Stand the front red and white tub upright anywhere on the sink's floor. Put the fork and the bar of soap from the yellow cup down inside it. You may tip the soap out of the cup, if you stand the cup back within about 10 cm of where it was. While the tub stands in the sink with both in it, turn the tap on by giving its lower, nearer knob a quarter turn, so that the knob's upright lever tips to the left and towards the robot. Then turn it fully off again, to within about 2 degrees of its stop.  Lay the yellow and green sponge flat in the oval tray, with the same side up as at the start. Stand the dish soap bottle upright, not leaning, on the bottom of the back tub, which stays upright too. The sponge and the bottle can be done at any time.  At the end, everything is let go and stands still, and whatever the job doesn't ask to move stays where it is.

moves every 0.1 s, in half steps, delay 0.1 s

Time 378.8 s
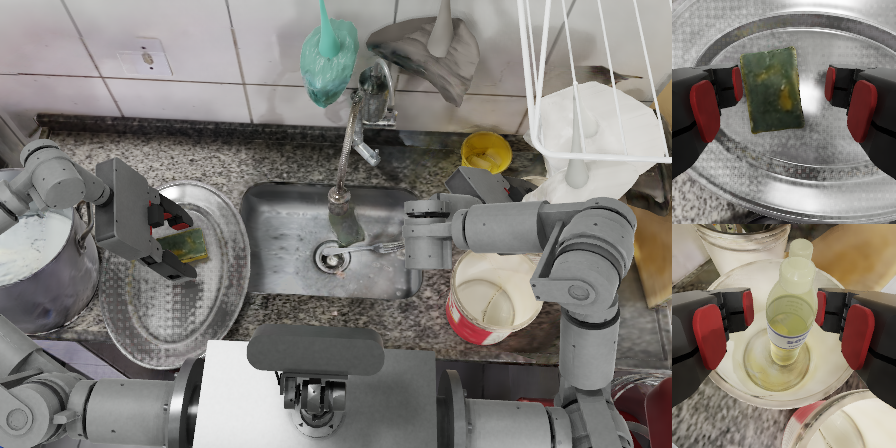C564 R609784401568566530546493411085e583673338 L412815394531595505510501401106e331718341

hold
hold
hold
hold
hold
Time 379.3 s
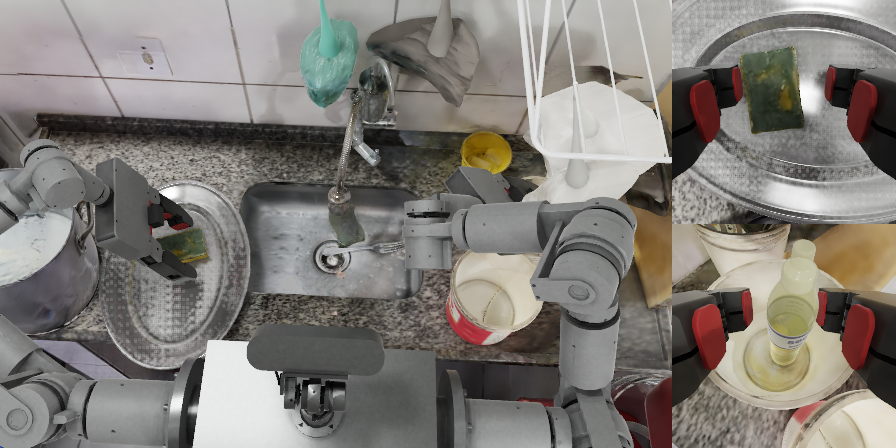C564 R609784401568566530546493411087e583673338 L412815394531595505510501401106e331718341

hold
hold
hold
hold
hold
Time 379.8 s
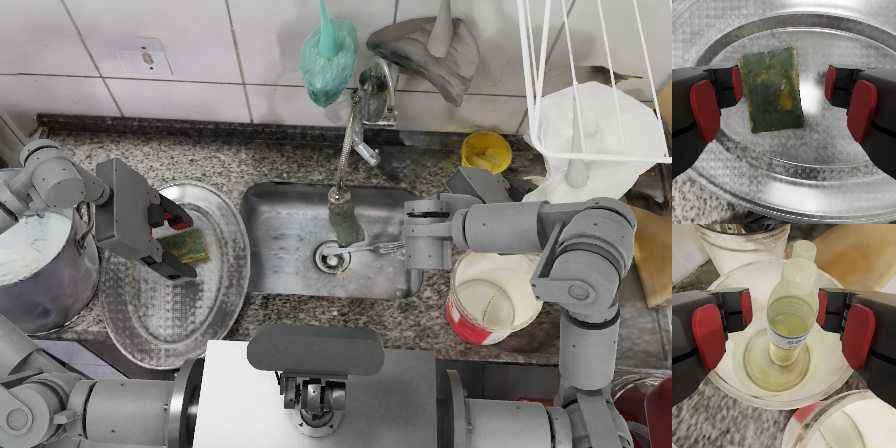C564 R609784401568566530546493411087e583673338 L412815394531595505510501401106e331718341

hold
hold
hold
hold
hold
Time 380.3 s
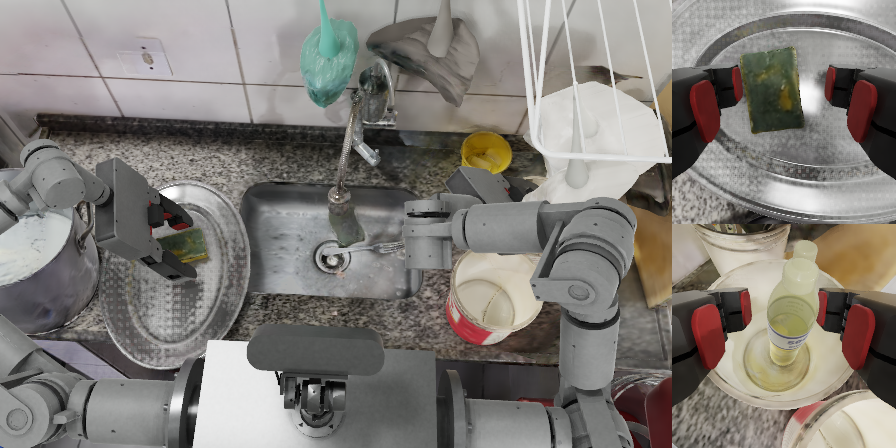C564 R609784401568566530546493411088e583673338 L412815394531595505510501401106e331718341

hold
hold
hold
hold
hold
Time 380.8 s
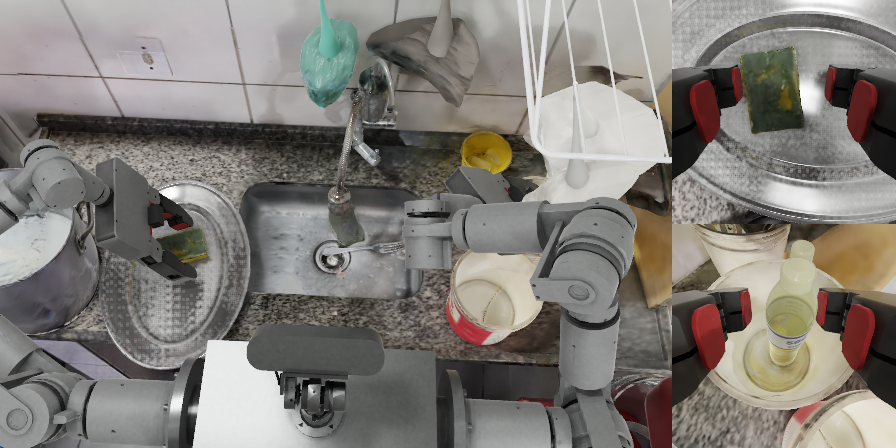C564 R609784401568566530546493411087e583673338 L412815394531595505510501401106e331718341

hold
hold
hold
hold
hold
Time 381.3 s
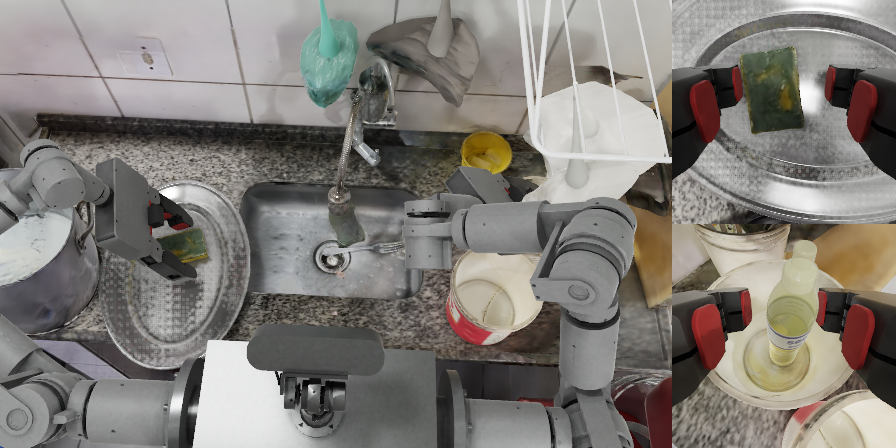C564 R609784401568566530546493411087e583673338 L412815394531595505510501401106e331718341

hold
hold
hold
hold
hold
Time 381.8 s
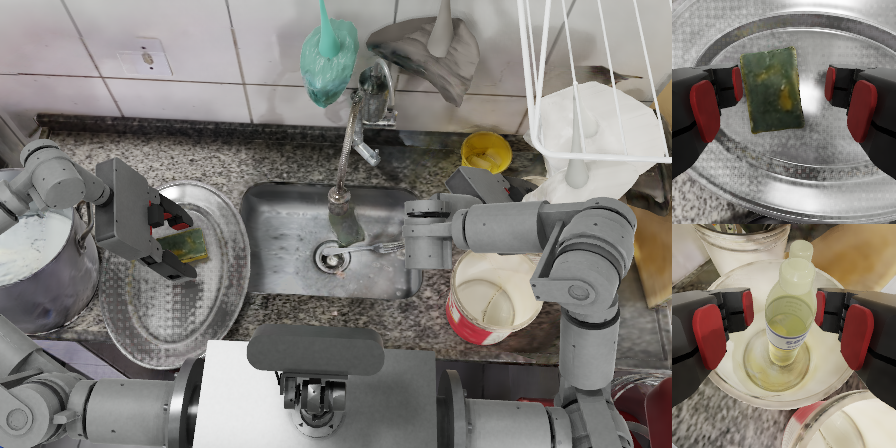C564 R609784401568566530546493411085e583673338 L412815394531595505510501401106e331718341

hold
hold
hold
hold
R498498500500500500523
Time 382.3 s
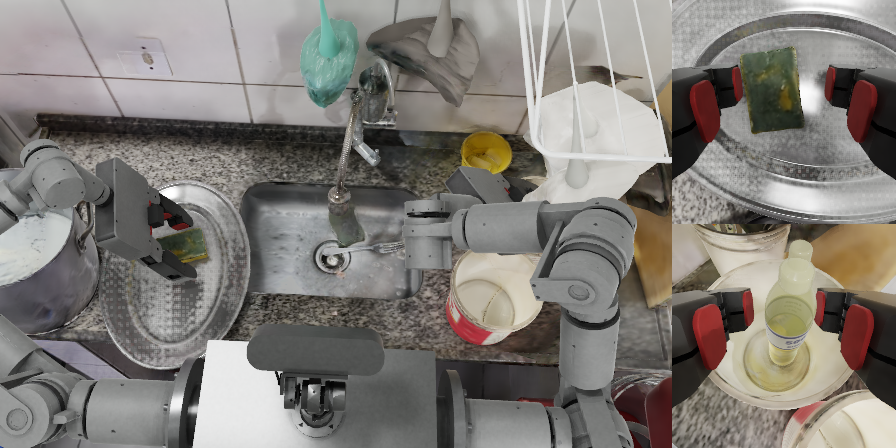C564 R609784401568566530546493411083e583673337 L412815394531595505510501401106e331718341

R496494498500500500524
R488482495
R477472491
R461448482
R446426475
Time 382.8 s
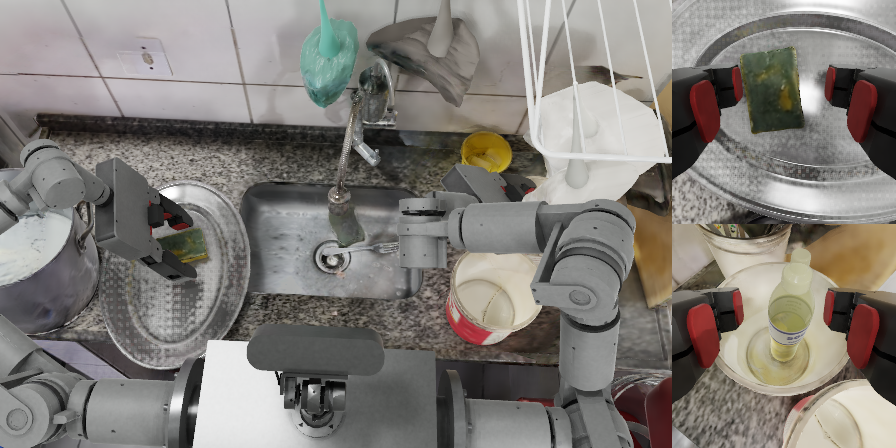C564 R605780399568567530546493411106e581671335 L412815394531595505510501401106e331718341

R444418473
R446418473
R469454486e470482468
R494488496e483490481
hold
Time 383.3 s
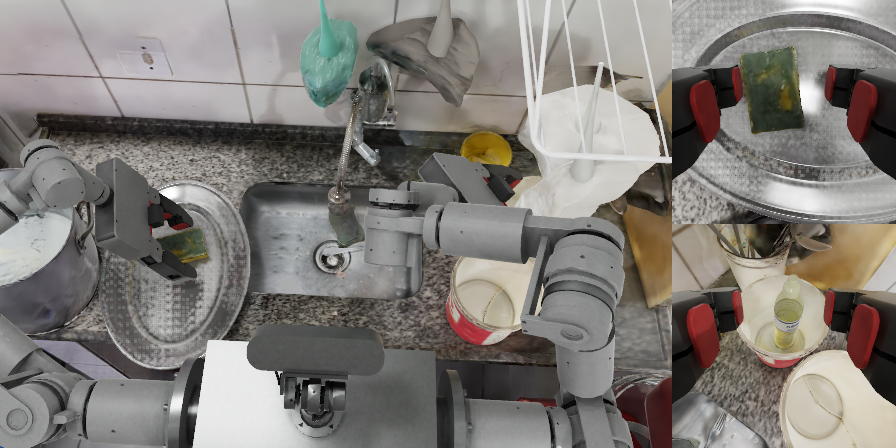C564 R593763394568567531546494411106e574666327 L412815394531595505510501401106e331718341

hold
hold
R485502489500504506500e495494490
R448508463505512520500e486480465
R406512436510520533500e478468439
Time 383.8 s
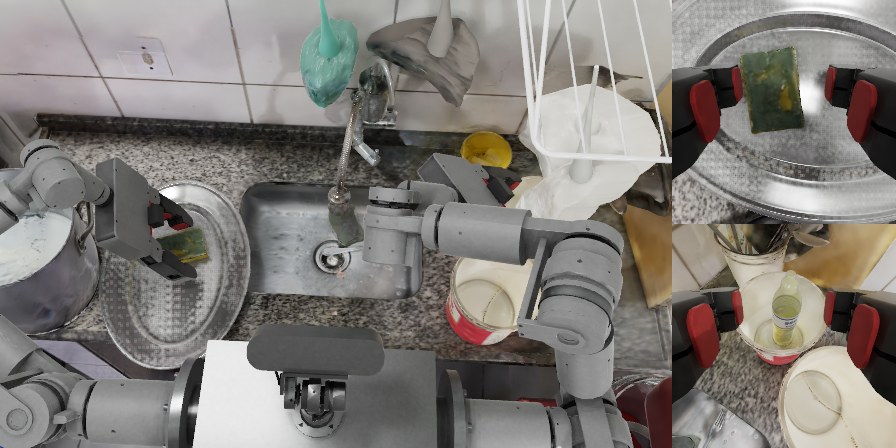C564 R591763392566569529544496410106e573664324 L412815394531595505510501401106e331718341

R377512423511524541500e473466425
R377510429509524542500e476472427
R415506453506516528500e483484451
R465502480503506510500e493494480
R494500496
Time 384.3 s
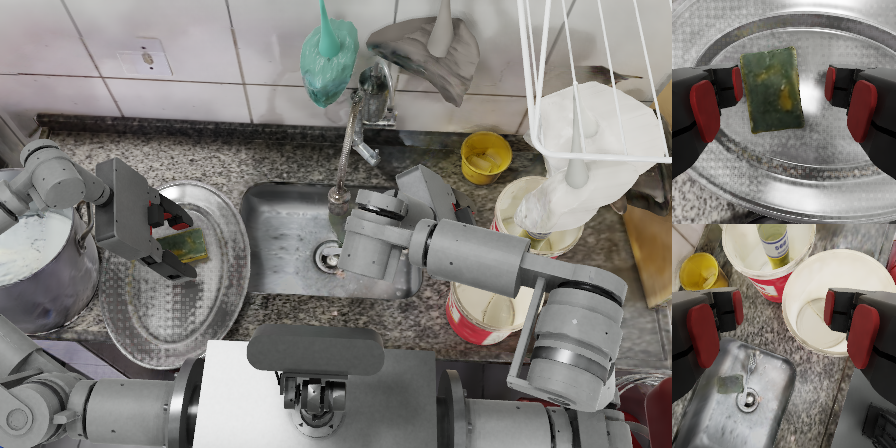C564 R565766377548584525526514404106e568658310 L412815394531595505510501401106e331718341

hold
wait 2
R509506479498506504500e513492491
R522518429493520516500e540476469
R528532372488536527500e569464446
R521536344486546533500e580466433
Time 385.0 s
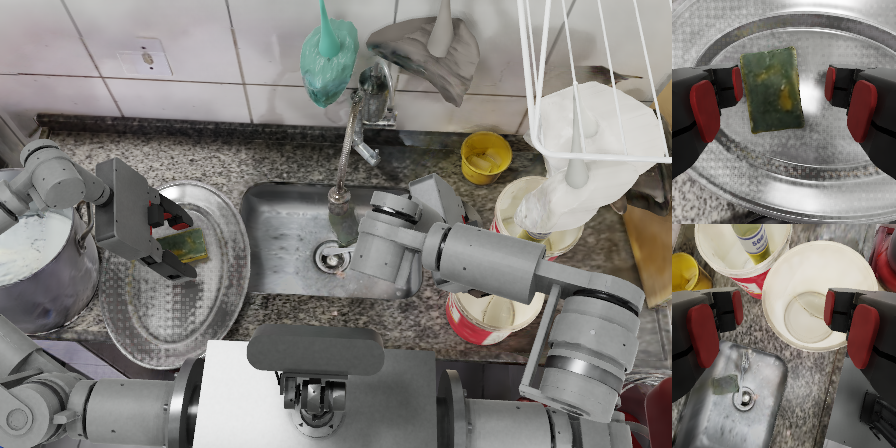C564 R568769366544588517514511402106e572655306 L412815394531595505510501401106e331718341

R507534351486546531500e576474435
R494522400489530523500e551486457
R494508462497510510500e521496481
R498500494
hold
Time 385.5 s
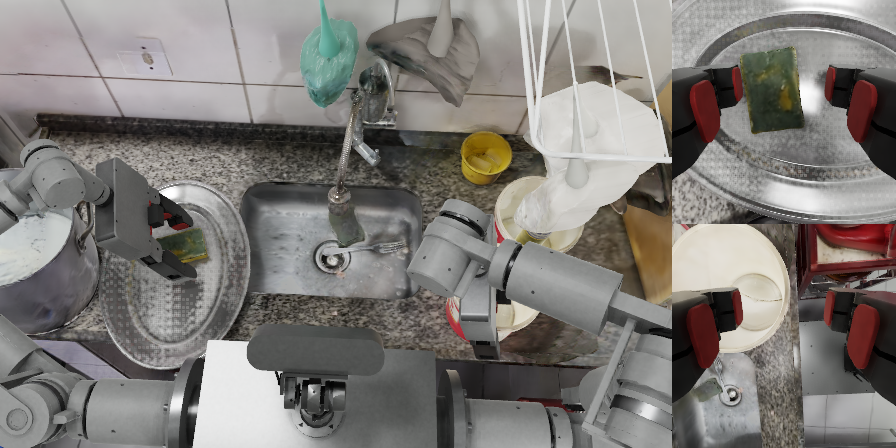C564 R570775340528596499486503401106e586650294 L412815394531595505510501401106e331718342

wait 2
L506498504502502500500e504496504
L523490513502508502500e519486521
L545478521504512506500e545470541
L566470530509516509500e565454552
L578464533509520511500e586440557
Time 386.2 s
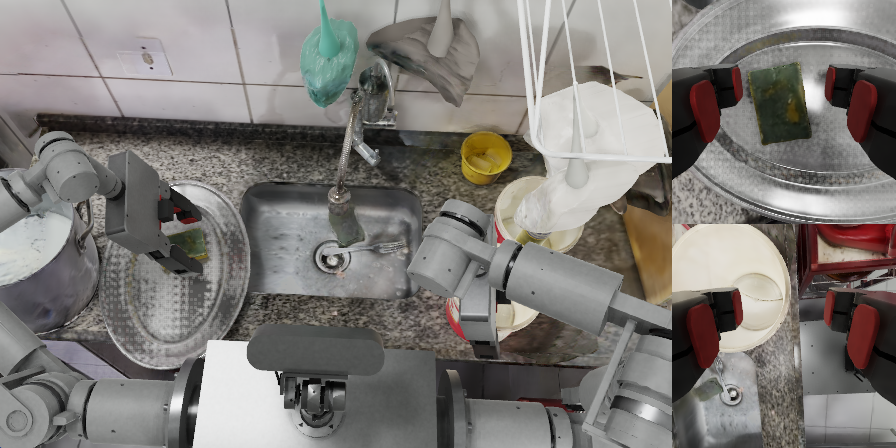C564 R570775340528596499486503401106e586650294 L419813398528596505504504400106e338713347

L588462533511524515500e605432554
L594460530513524517500e617430545
L592462526515522519500e624430530
L585466521515520519500e621436517
L577472515515518517500e614446503
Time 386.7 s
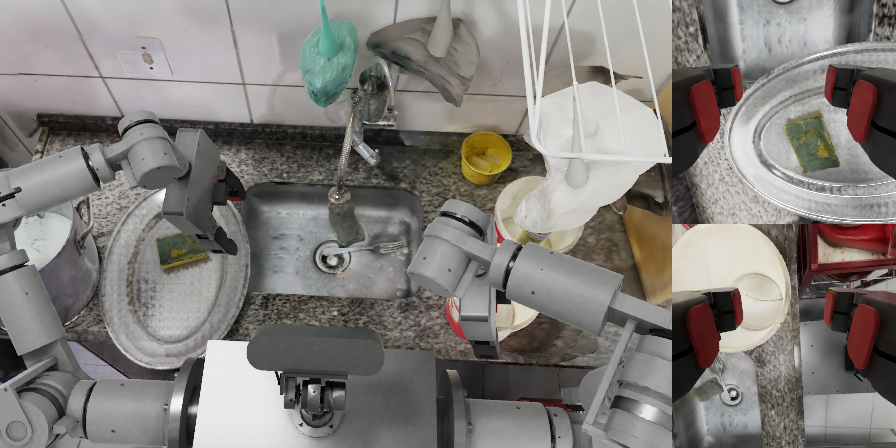C564 R570775340528596499486503401106e586650294 L442803406515598512482515403106e366697358

L565478512513516515500e598456494
L549484507511512511500e576470491
L526492502506506508500e544482493
L510496501e518494497
hold
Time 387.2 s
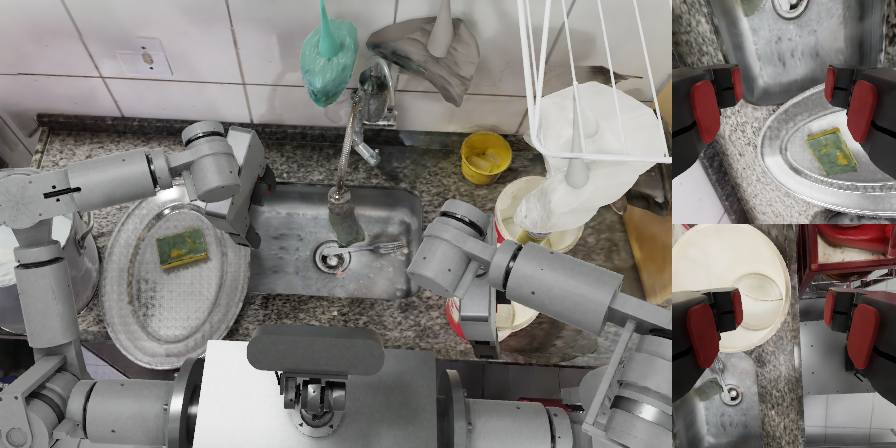C564 R570775340528596499486503401106e586650294 L456798408507598520470521407106e386688358

hold
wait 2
L512510499498500496500e498508504
L550538495493500486500e503526516
L594570492487500477500e512550529
L630594490482498467500e518574539
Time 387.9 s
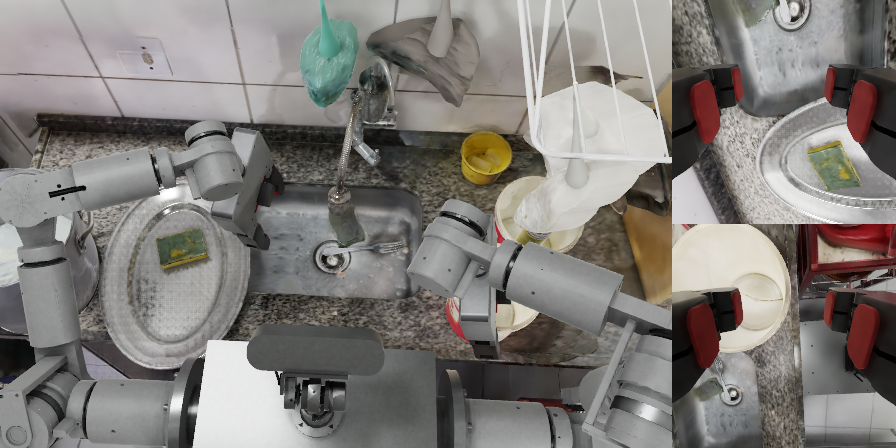C564 R570775340528596499486503401106e586650294 L463803408513598517472520406106e387692360

L652608493479494459500e521592541
L658612496479492457500e524606537
L652608503483486457500e524612531
L637602508486482461500e521614521
L613594513488482467500e523608511
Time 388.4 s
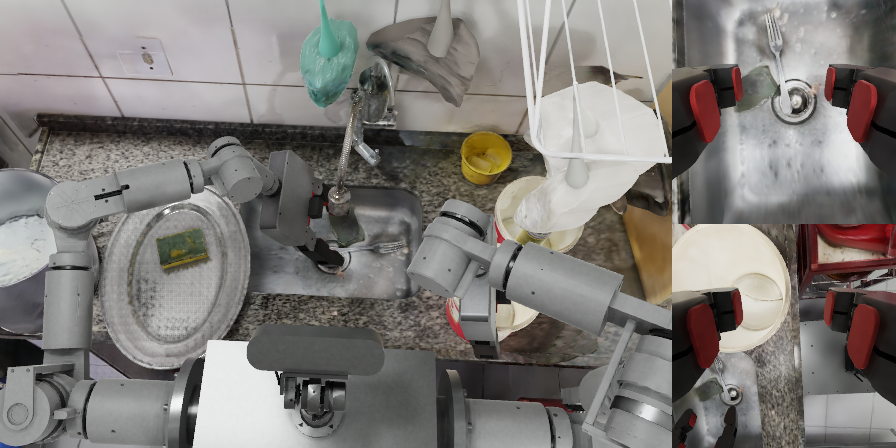C564 R570775340528596499486503401106e586650294 L502831408548588504486512402106e392716369

L585582515492484472500e518592503
L557564511495486480500e512570499
L533538508497490488500e508542498
L512514501498496496500e502516498
hold
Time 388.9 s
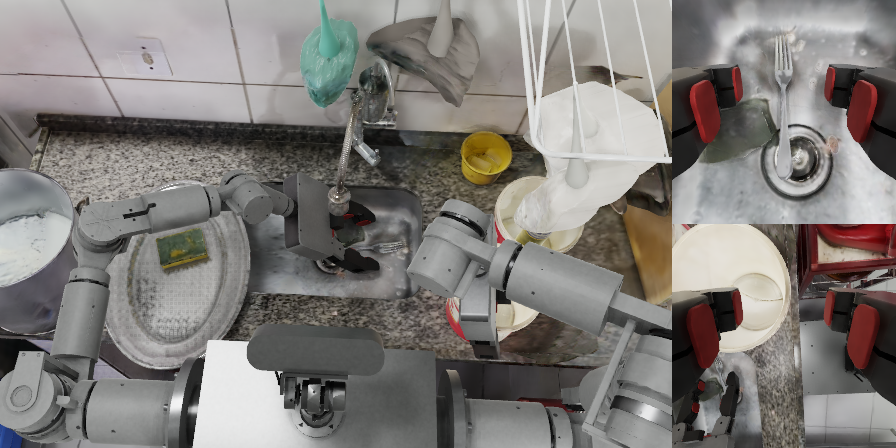C564 R570775340528596499486503401106e586650294 L519848411563578506500507400106e396735370

hold
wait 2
L500502500
L500504500
L500506500
L500506500
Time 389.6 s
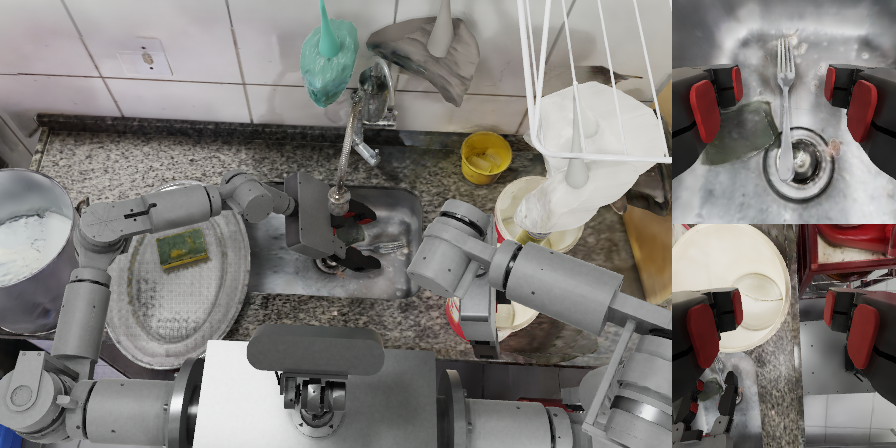C564 R570775340528596499486503401106e586650294 L519847412563577506500507400106e396736370

L500504500
L498504500
L498506500
L500504500
L500504500
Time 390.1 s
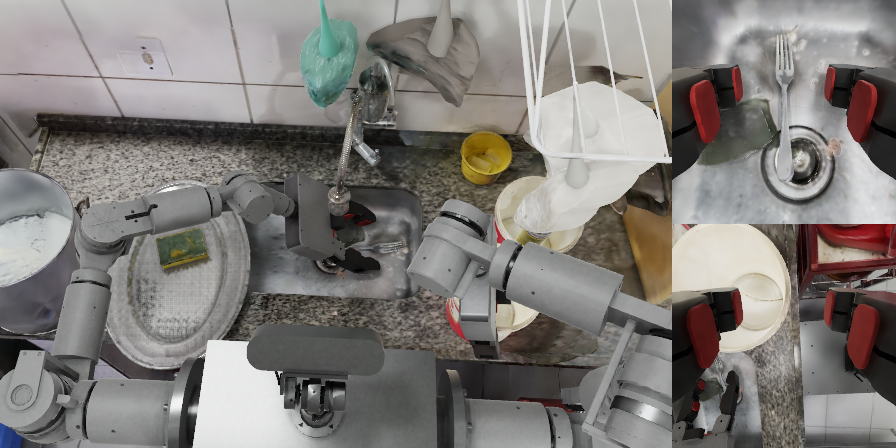C564 R570775340528596499486503401106e586650294 L519849412563578506500507400106e397737370

L498506500
L500506498
L500504498
L500504500
L500506500
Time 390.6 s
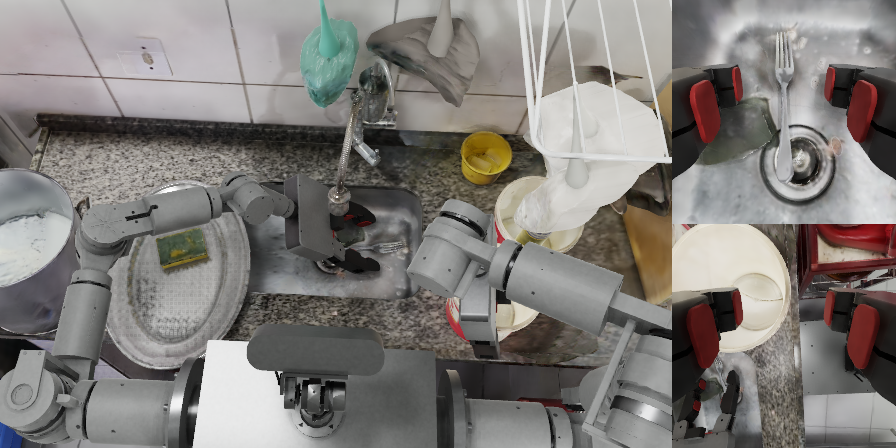C564 R570775340528596499486503401106e586650294 L519850412563578506500507400106e397738370

L500506500500498500500
hold
L498504500
L500504500
L500504500
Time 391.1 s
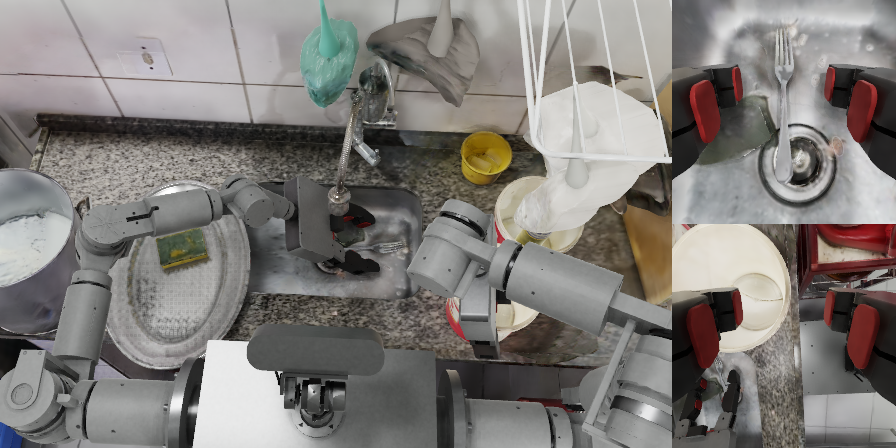C564 R570775340528596499486503401106e586650294 L519851412563578506501507400106e397738370

L500504500
L500504498
L500504500
L500506502
L500500500
L500500500
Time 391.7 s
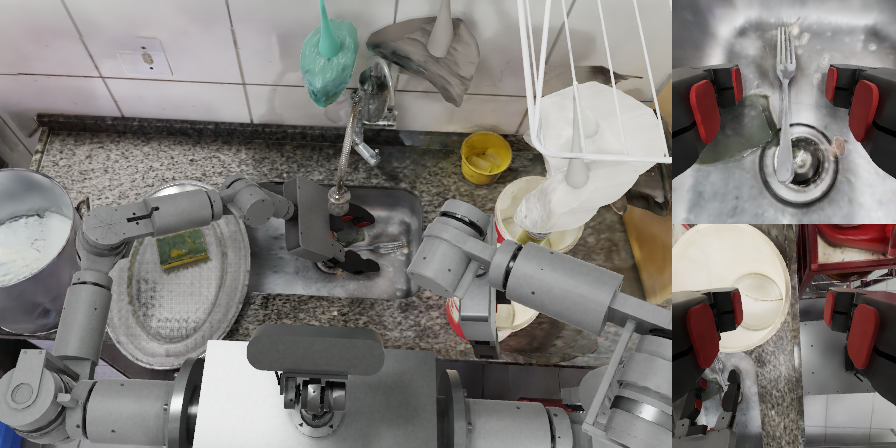C564 R570775340528596499486503401106e586650294 L519852412563577507502507400106e397739370

hold
L498500500
L498498498
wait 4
L500498500500500500480
L500496500500500500480
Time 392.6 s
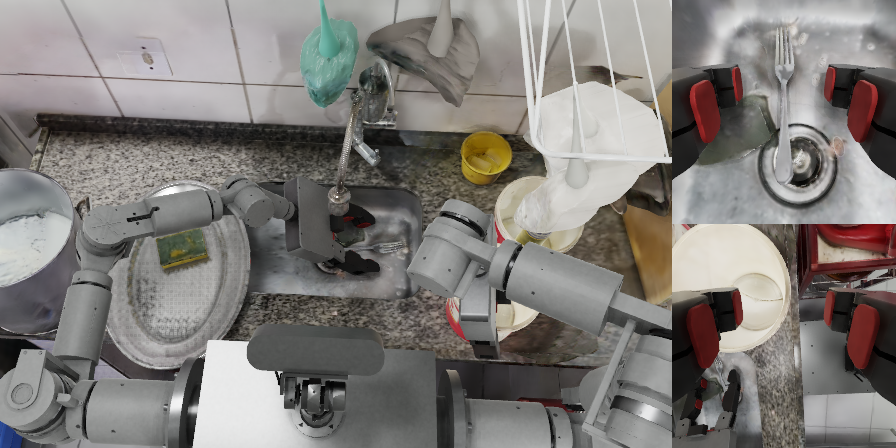C564 R570775340528596499486503401106e586650294 L519852412563577506501507400094e397739370

L500500500500500500481
L500502500500500500490
L500504500
L500504500500500500479
L500506500500500500476
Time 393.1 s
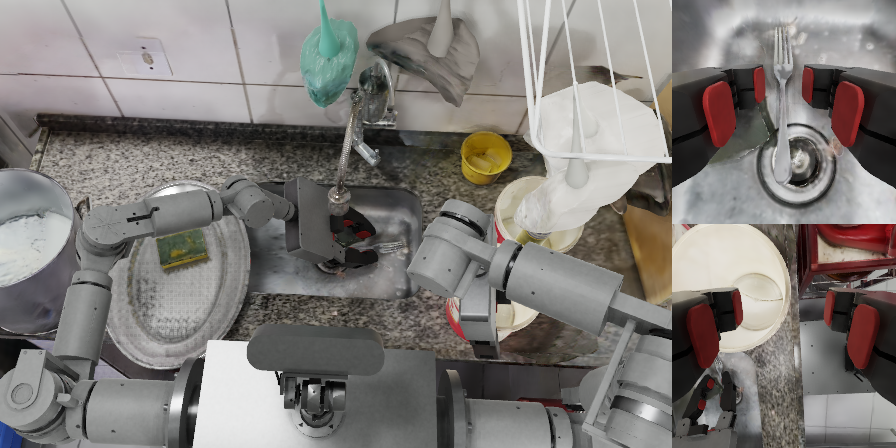C564 R570775340528596499486503401106e586650294 L519852411563578506501507400039e397739370

L502506500500500500511
L500506500498500500494
L500506500498500498486
L500506500496500498496
L500504500
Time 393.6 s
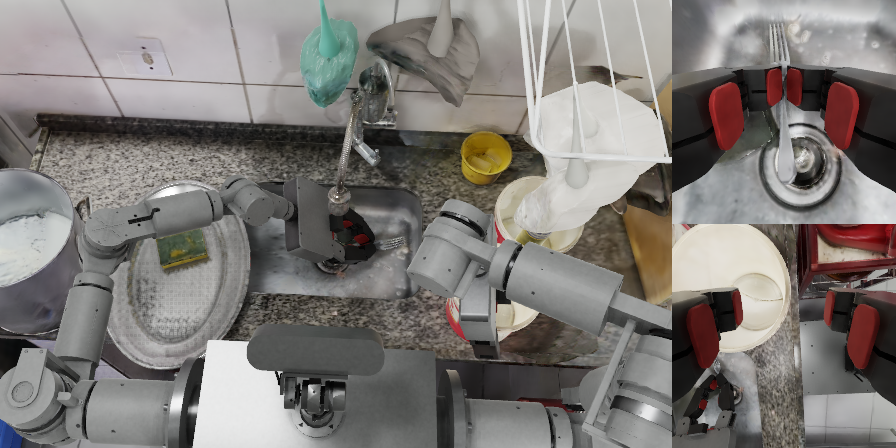C564 R570775340528596499486503401106e586650294 L519853412564577506501507400009e397741369

L498508500496500500496
L500504500496500500500
L506502498
L510502499
L506500500
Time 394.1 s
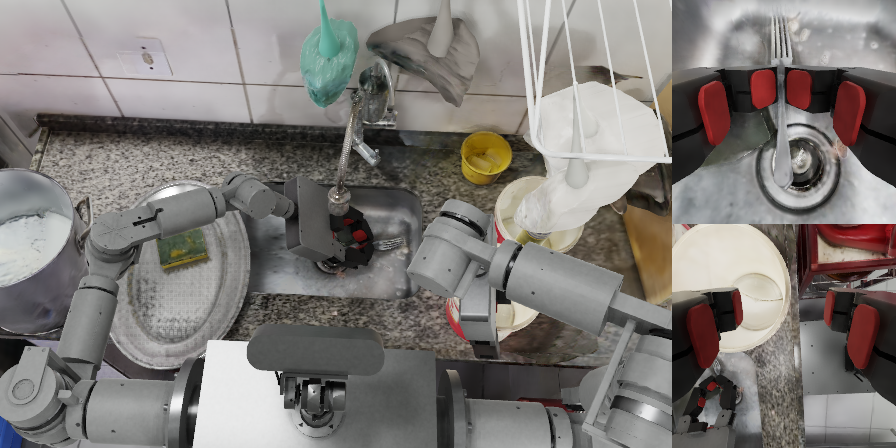C564 R570775340528596499486503401106e586650294 L519855412563577504501503400002e399743369

hold
L500494500
L500488500
L500478500
L502470502
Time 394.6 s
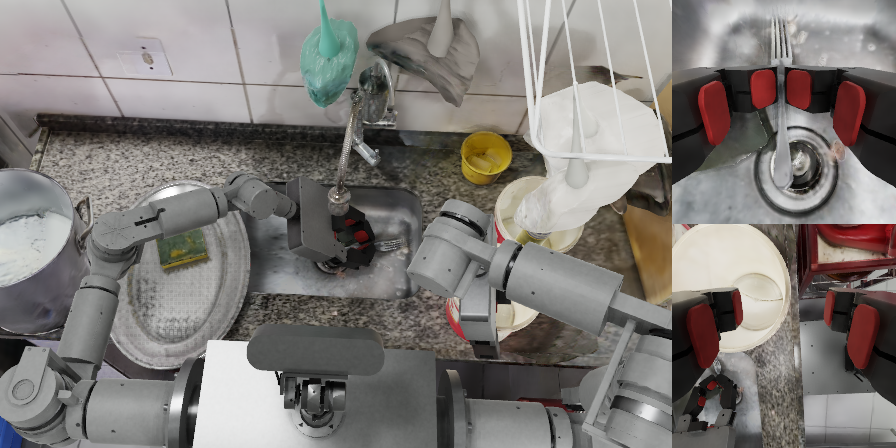C564 R570775340528596499486503401106e586650294 L520853411563577503501504400002e399742369

L500462502
L500458500
L500476502
L500494502
hold
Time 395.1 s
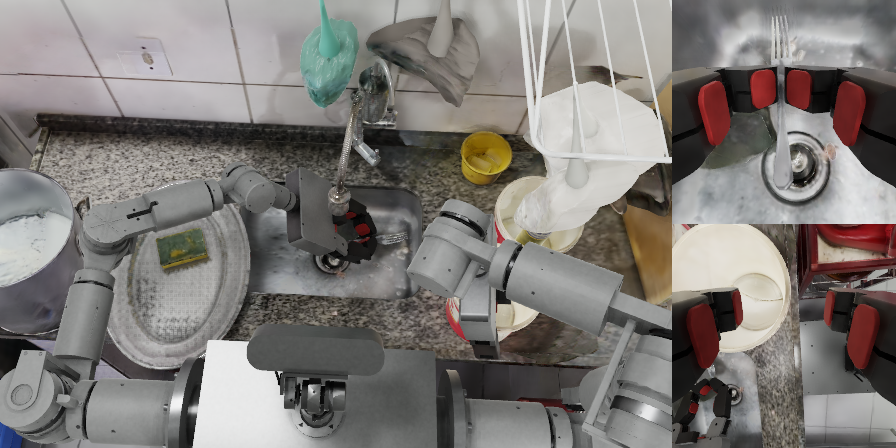C564 R570775340528596499486503401106e586650294 L520845412564577504501504400002e398736370

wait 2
L488486493508512506498e498482502
L448454475529546522498e490440505
L394420474555584541498e482394501
L340394502574602558498e473362490
L312376540576598565498e470358476
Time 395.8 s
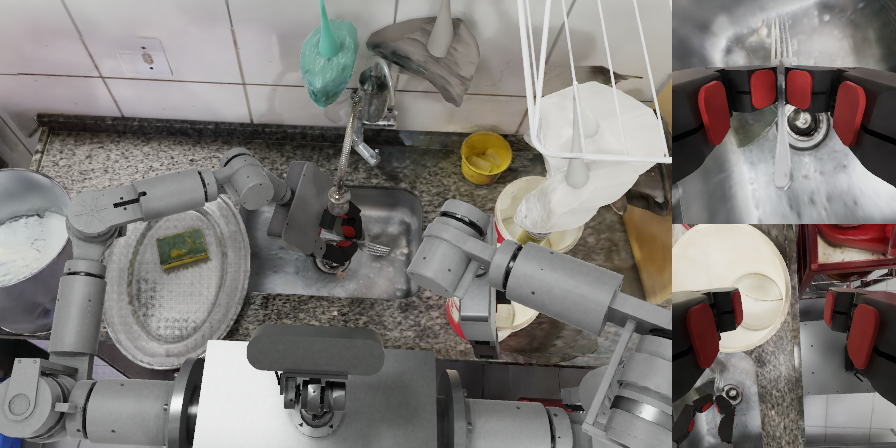C564 R570775340528596499486503401106e586650294 L504834406546589503455526415002e395723370

L326372569568580562498e476380469
L383406555545548541498e482424475
L456458527517516515498e491470489
L492492504
hold
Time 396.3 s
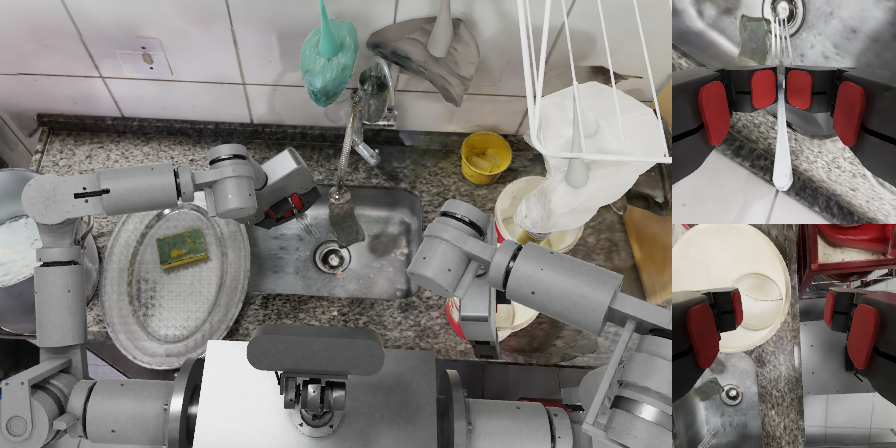C564 R570775340528596499486503401106e586650294 L474812417517595526412527460002e390700365

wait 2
L499498490500506500498e492502500
L500494462500524500498e470510504
L498486430500544500498e442524506
L489472417506558500498e420534503
L481458419514566497498e406542498
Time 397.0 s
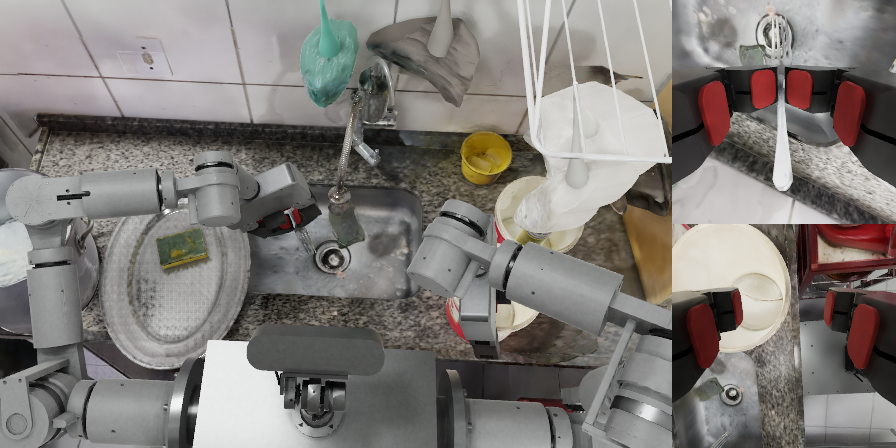C564 R570775340528596499486503401106e586650294 L474810406523595522405527482002e381704365

L474446433522566497498e401548490
L465442454528560496498e407548484
L460446472532552498498e417546479
L463456486528538500498e435536480
L478472493518522499498e463522486
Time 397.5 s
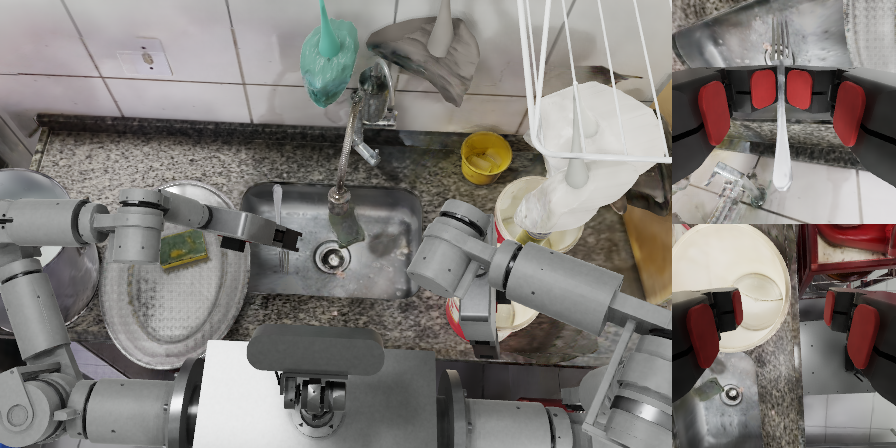C564 R570775340528596499486503401106e586650294 L466796391538589526412525541002e359715362

L492490498508508500498e484510493
hold
hold
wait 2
R504522500500502500500e496502506
R516570499500504500500e491504515
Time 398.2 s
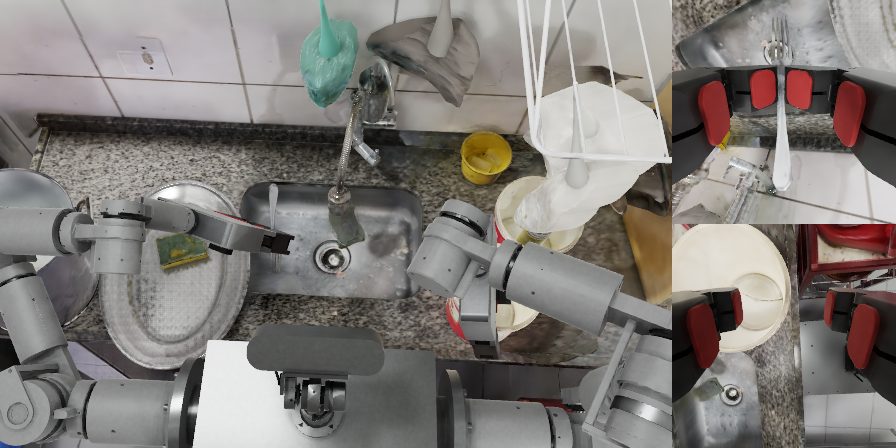C564 R570776340528596499486503401106e586650294 L464794391540587529415522548002e354717360

R528600494500506500500e487504519
R526580492e489504517
R512534497e494502508
R502506500
R500500500
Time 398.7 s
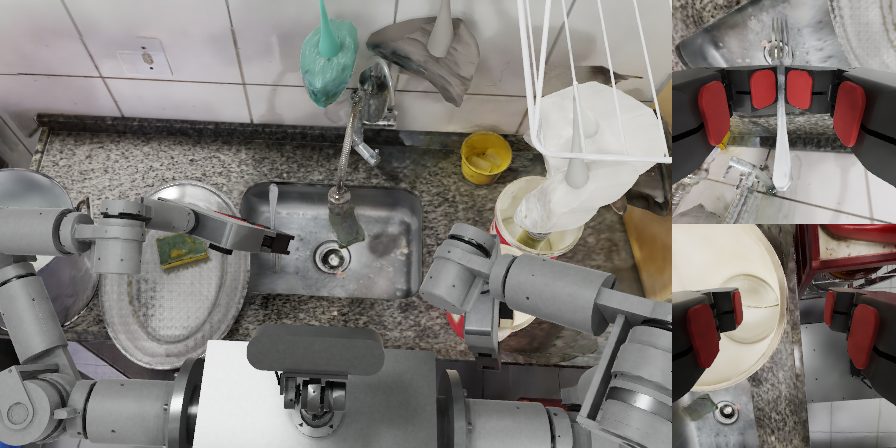C564 R575792339528596498483503402106e585651296 L464794391540587529415522548002e354717360

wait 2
R500500500500502500460
R498500500500500500460
R500500500500500500460
R500500502500500500460
R500500500500500500483
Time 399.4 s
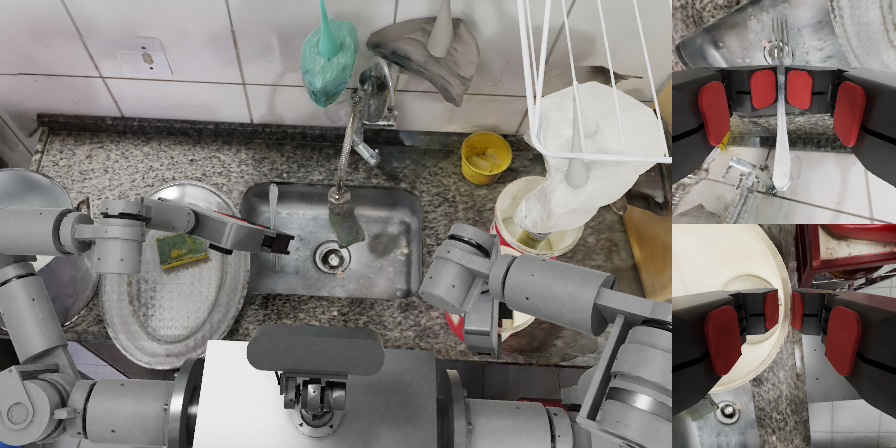C564 R575792339528596498483503402017e585651296 L464794391540587529415522548002e354717360

R500500500500500500487
hold
hold
hold
hold
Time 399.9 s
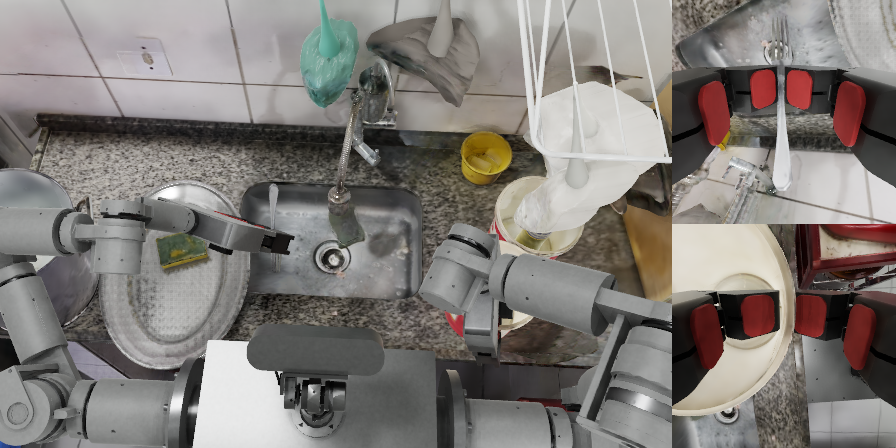C564 R575792339528596499483503401001e585651297 L464794391540587529415522548002e354717360

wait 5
R487500511498496502500e505502516
R448496539497482512500e527510546
R404490574499468524500e555520581
R378484606502464534500e573538608
R378476632504468538500e581558619
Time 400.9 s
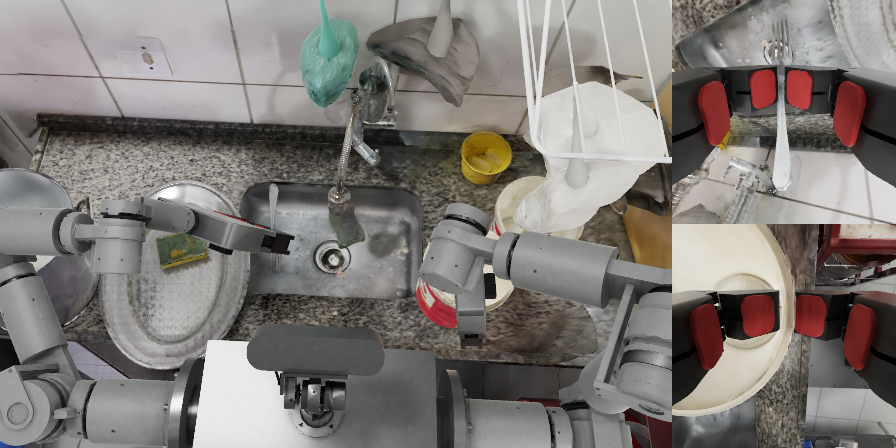C564 R560790351516599501499502400001e592655309 L464794391540587529415522548002e354717360

R399474648506478538500e581574617
R433480646508490534500e576582600
R469488622508498526500e563572572
R493498577505502514500e539548542
R502500528e515520515
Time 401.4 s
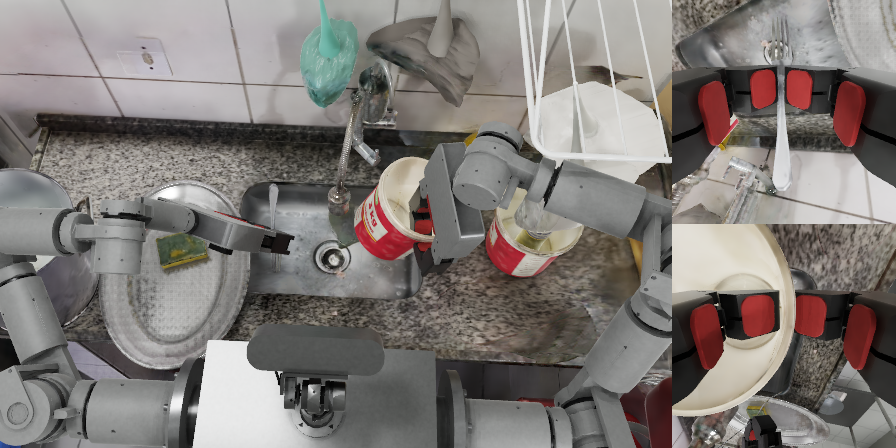C564 R541785385487599508511510401001e610671333 L464794391540587529415522548002e354717360

R500500504
hold
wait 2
R496508502500496498500e492500502
R488530503505486490500e464494506
R480558501509474479500e430488508
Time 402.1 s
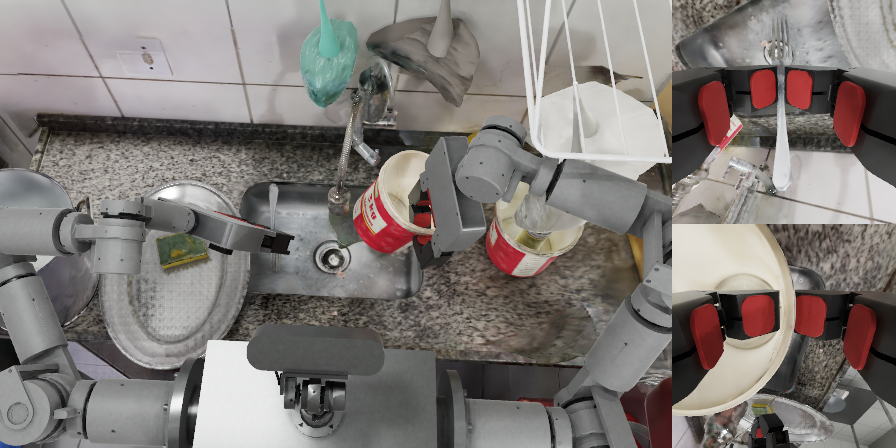C564 R540787388487599509513511401001e609673335 L464794391540587529415522548002e354717360

R476582497512462473500e400490508
R477602491512454469500e384494505
R483612485510452465500e372506504
R493612478508450467500e374514500
R502602474502454472500e391520495
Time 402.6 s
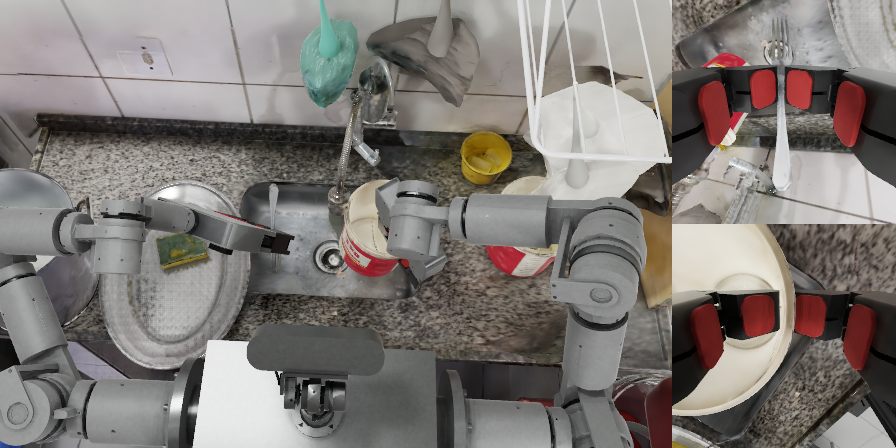C564 R535811385508598518552511415001e583672337 L464794391540587529415522548002e354717360

R507580476501466478500e415522493
R507548488501480486500e448514495
R504518496500492494500e480506497
hold
hold
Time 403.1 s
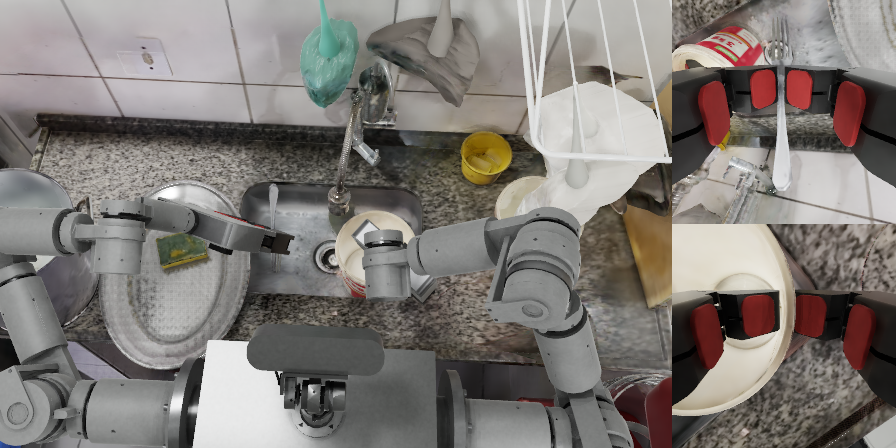C564 R536826380518596521571502429001e566676336 L464794391540587529415522548002e354717360

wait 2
R500498500500500500514
R500496500500500500506
R500494500500500500523
R500492500500500500522e515504509
R500488498500500500527e517504511
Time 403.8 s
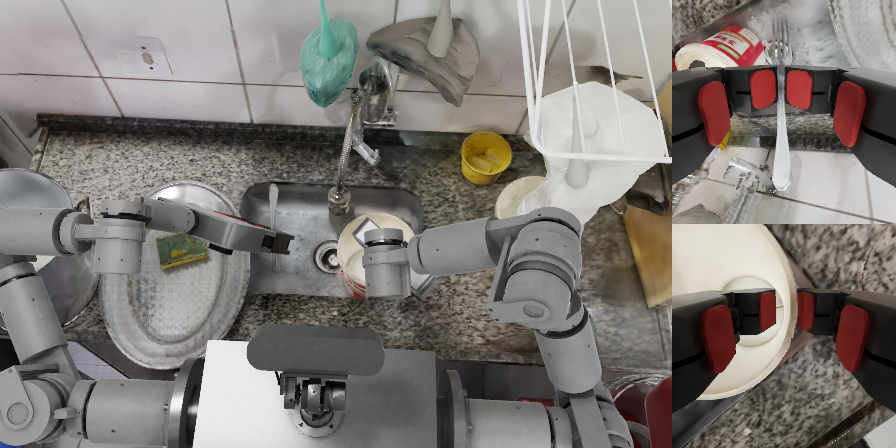C564 R537825381518596522571503429017e567675336 L464794391540587529415522548002e354717360

R500486502500500500531
R500464500500500500528
R500442500500500500529
R500428500500500500540
R502420500500500500536
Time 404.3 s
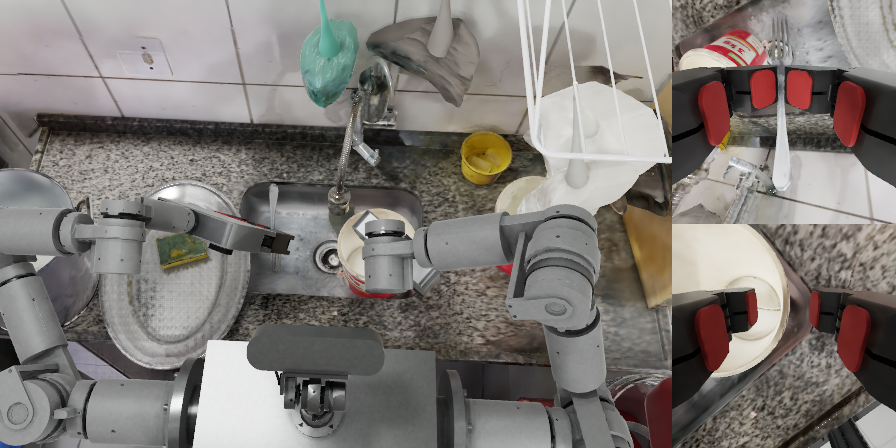C564 R536815381518596522571503429085e571673335 L464794391540587529415522548002e354717360

R500452500500500500509
R500488500e497490486
Re493494490
hold
hold
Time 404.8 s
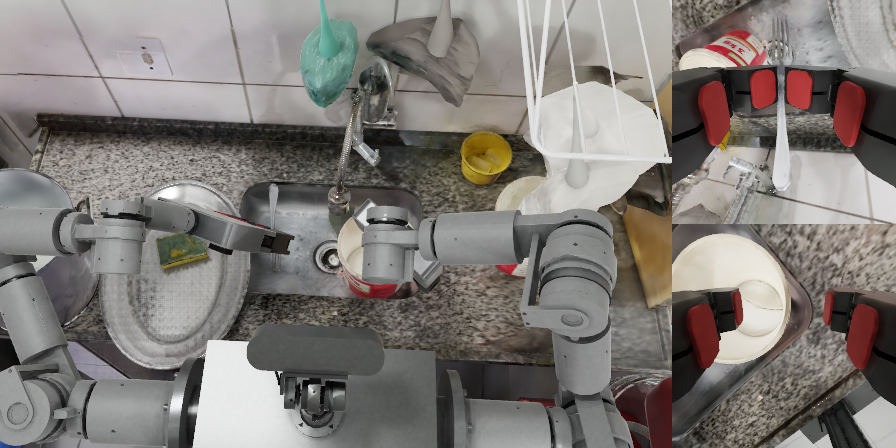C564 R536807381517596521570503429106e573669332 L464794391540587529415522548002e354717360

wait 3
R507500510502498498500e500500500
R522502537508496496500e500502502
R542502572515494491500e498504504
R558498603521490485500e494508508
R572492622525484478500e495512510
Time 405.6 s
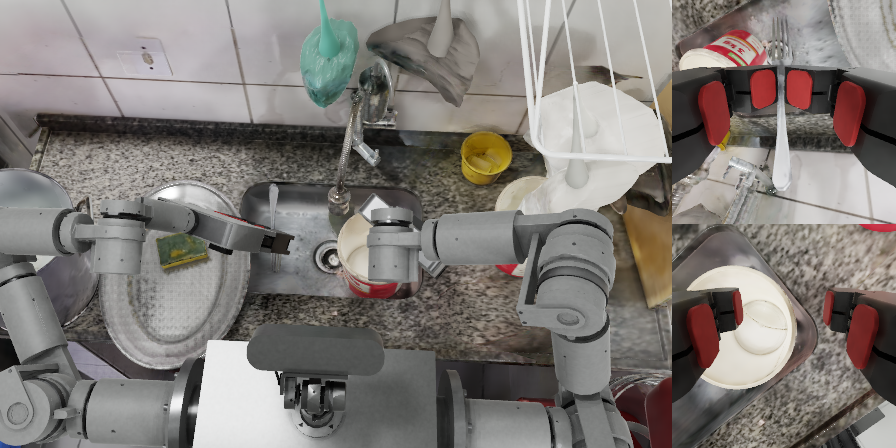C564 R542807392521593530573505432106e573670332 L464794391540587529415522548002e354717360

R578486629527480476500e495512512
R576478632526476474500e495512512
R570474626524472470500e493514512
R561472616522470469500e493516512
R548474599518470471500e493514510
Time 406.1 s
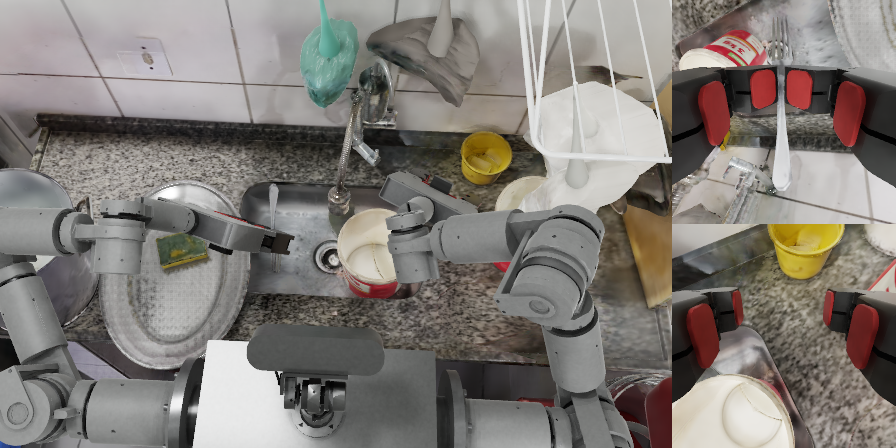C564 R562801426533576556587500450106e572673335 L464794391540587529415522548002e354717360

R535476584514470473500e494512508
R524482567511472475500e494512508
R515488549509476477500e494512508
R508492534505482484500e494508506
R503496518502490492500e498504502
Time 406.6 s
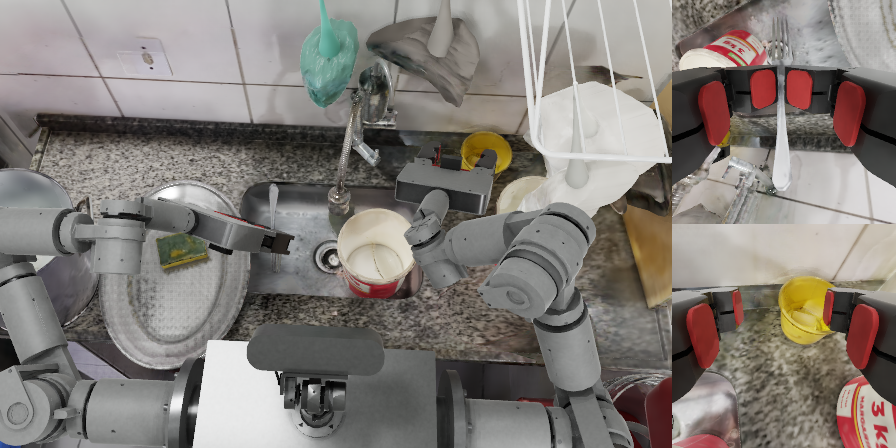C564 R570797445533561572594483472106e570676338 L464794391540587529415522548002e354717360

R500500506e498502502
hold
hold
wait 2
R503516510e501514514
R510550533e507548542
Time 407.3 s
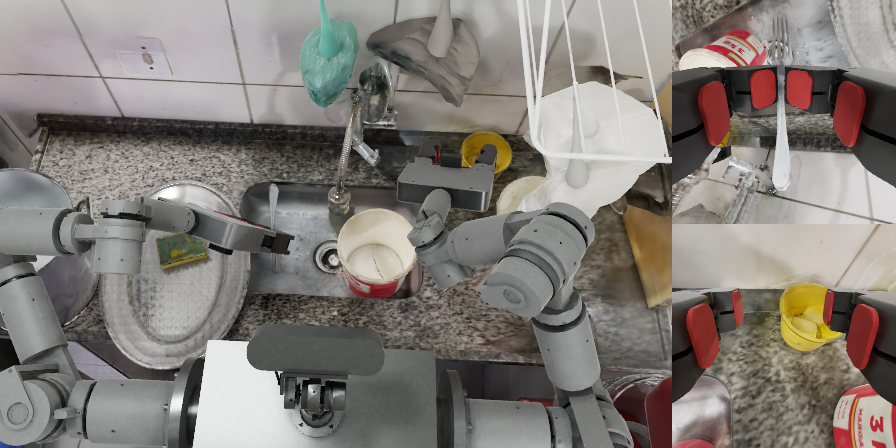C564 R570797447532560573595481475106e570678339 L464794391540587529415522548002e354717360

R519578547502502500500e512572557
R518568535e509564546
R511534511e505528520
R502506504
hold
